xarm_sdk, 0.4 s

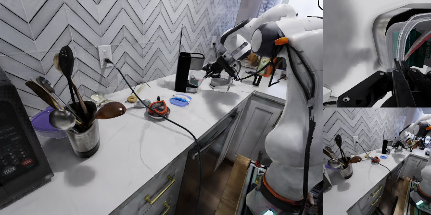R 512 -535 114, 59 16 -79, 76 23 61, 6. Camera 167 512 476, 47 -72 -52, -81 -58 7
arm.set_servo_cartesian([511.6, -535.1, 113.6, 142.2, 1.0, 106.1])
arm.set_gripper_position(62)

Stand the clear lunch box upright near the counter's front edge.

arm.set_servo_cartesian([490.4, -541.7, 125.6, 146.9, -0.4, 105.6])
arm.set_gripper_position(2)
